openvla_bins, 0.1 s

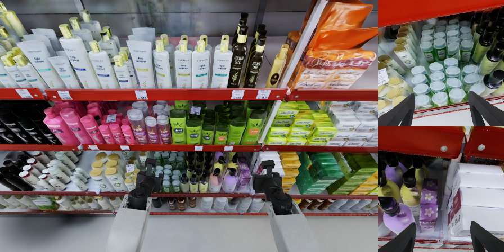R 318 211 823, 5 -26 96, 99 -9 -8, 60. L -157 216 839, 8 -18 98, 98 17 -5, 59. Base. Camera 1042, -1 -68 -73

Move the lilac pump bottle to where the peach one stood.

119 134 130 132 126 129 170 137 130 127 131 134 131 170 128 128 128
